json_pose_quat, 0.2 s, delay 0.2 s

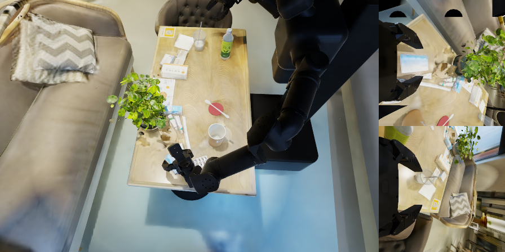R 376 -454 173, 75 30 -59, 38 -92 1, 108. L 511 465 74, 39 -47 -79, -80 -60 -4, 94. Camera 403 828 1114, 4 -46 -89, -100 -7 -1
{"right": {"position": [0.376, -0.454, 0.173], "rotation": [0.084, -0.874, -0.176, -0.446], "gripper": 0.108}, "left": {"position": [0.511, 0.465, 0.074], "rotation": [0.127, 0.844, -0.428, 0.298], "gripper": 0.094}}

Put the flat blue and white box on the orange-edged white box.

{"left": {"position": [0.510, 0.465, 0.062], "rotation": [0.134, 0.859, -0.405, 0.283]}}
